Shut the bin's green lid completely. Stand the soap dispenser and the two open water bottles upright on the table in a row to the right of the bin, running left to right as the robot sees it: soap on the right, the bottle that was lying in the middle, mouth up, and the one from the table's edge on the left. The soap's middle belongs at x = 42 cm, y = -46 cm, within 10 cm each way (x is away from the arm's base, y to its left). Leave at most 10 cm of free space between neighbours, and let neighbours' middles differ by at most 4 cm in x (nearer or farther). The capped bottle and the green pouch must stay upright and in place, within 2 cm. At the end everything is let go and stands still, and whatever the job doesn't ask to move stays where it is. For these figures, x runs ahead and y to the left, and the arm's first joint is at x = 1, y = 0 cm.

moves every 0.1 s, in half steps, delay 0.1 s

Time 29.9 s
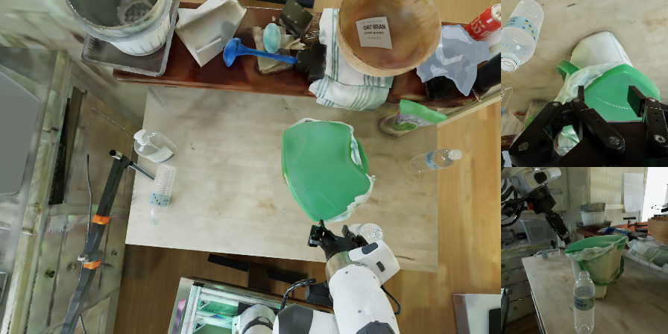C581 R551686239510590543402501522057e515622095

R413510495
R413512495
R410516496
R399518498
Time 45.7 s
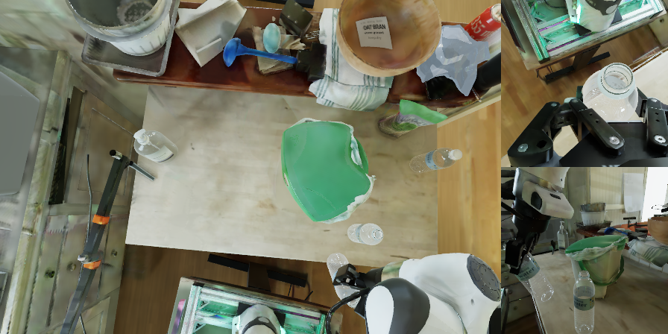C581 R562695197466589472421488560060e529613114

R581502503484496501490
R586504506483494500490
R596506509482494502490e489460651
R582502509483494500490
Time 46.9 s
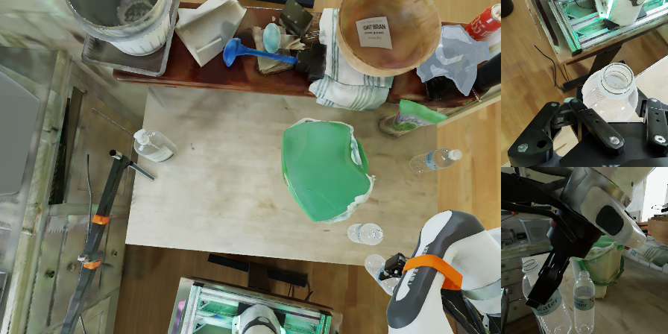C581 R593698200462583459421494561060e523607168

R574532547484496501490
R566538556482496505490
R561542570483498507490
R560544581484498509490
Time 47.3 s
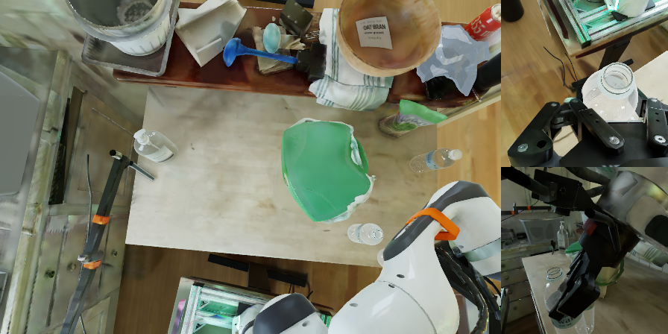C581 R603700206463581454421499561060e523616190

R554542570487498508490
R545550561487498508490
R535554554489498509490
R528554551491498509490
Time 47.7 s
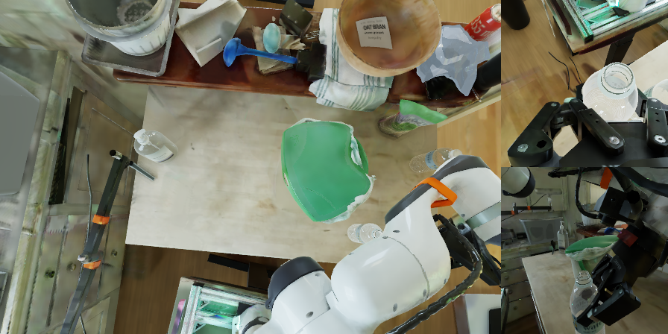C581 R609704214462577448421503562060e530628202

R524552546491498509490
R518550540494500508490
R514542532497500508490
R510542524500500507490
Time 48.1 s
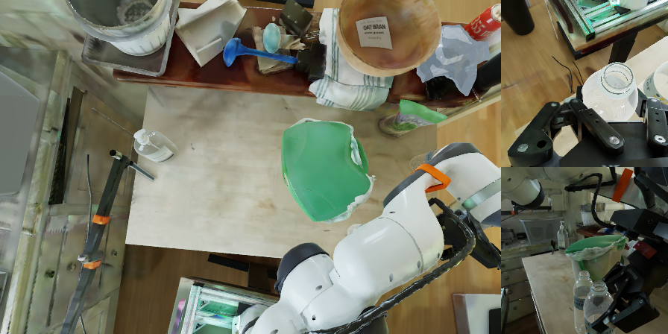C581 R612708218462573444421506561060e535635208

R506540519503500507490
R500542517503502507490
R499542516504502508490
R499544516504502508490
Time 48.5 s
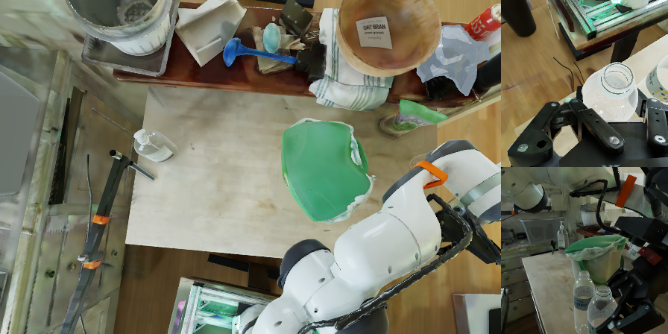C581 R613710219462572442421506561060e537638209

R500544514504500505490
R500540514504500505490
R501538516504500505490
R501536516504500505490
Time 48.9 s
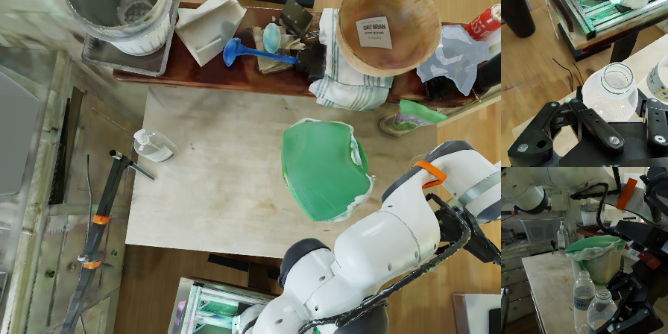C581 R613712219461572442421506561060e537639210

R501534516507500505490
R501532516507500505490
R502532514507500505490
R505528511
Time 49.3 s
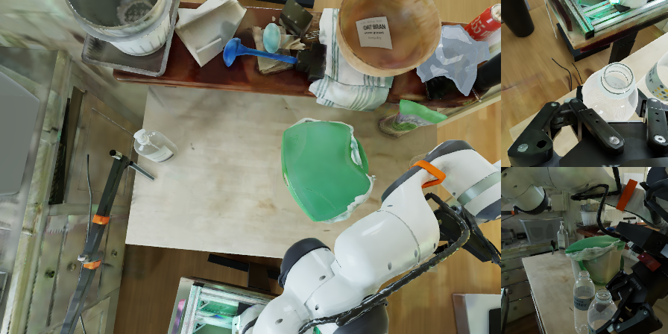C581 R612713220460572443421505561060e537639210

R507522507
R507512505
R503504502
hold
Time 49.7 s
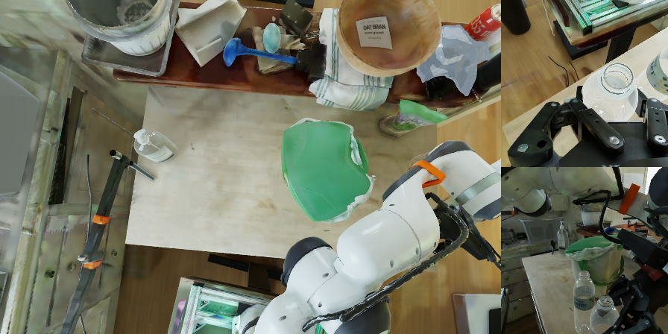C581 R613716221459572444421503561060e539641210

R499496502
hold
hold
hold
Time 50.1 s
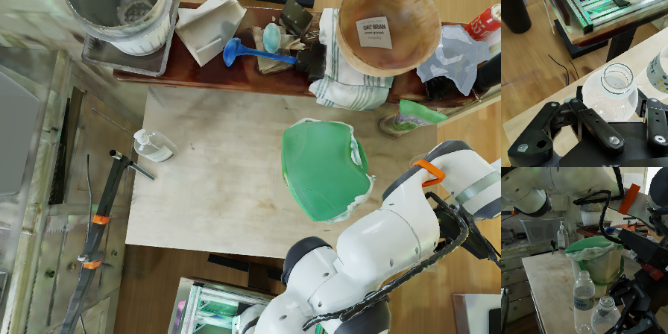C581 R613716221460572444421503561060e539641210

R497498498
R497498498
R497498498
R497498498
R497498498500502500521
R497498498500502500521
R497498498500502500521
R497498498500502500514
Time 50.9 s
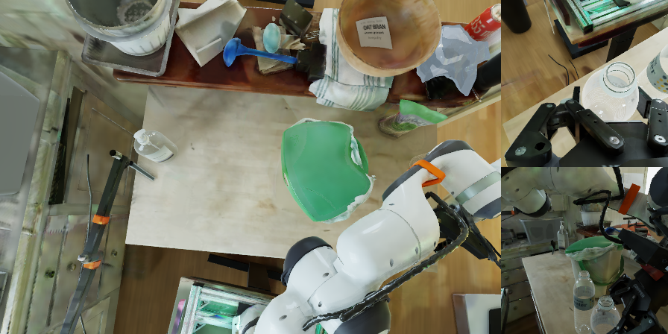C581 R613716221460572444421503561072e539641210

R497498498500502500505
hold
hold
hold
hold
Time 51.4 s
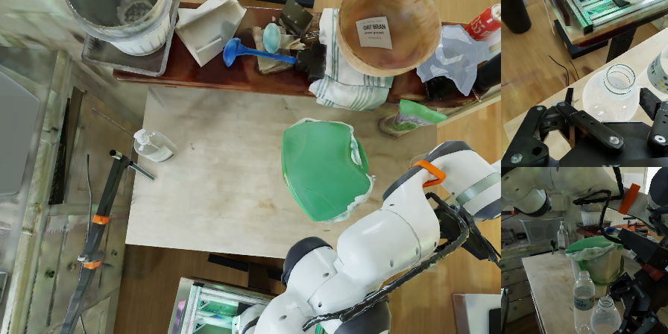C581 R613716221460572444421503561081e539641210

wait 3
R499464502506500495500
R499428502514500488500
R497386505524494487500
R490358508532488489500
